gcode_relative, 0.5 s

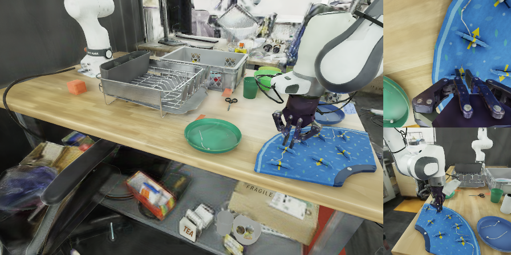R 513 27 31, 0 0 -100, -92 -40 0, 16. Camera 179 524 414, 75 -38 -54, -44 -90 2

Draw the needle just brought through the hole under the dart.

G91 G1 X0.0 Y0.4 Z-6.6 A0.0 B0.0 C0.0 S16.2
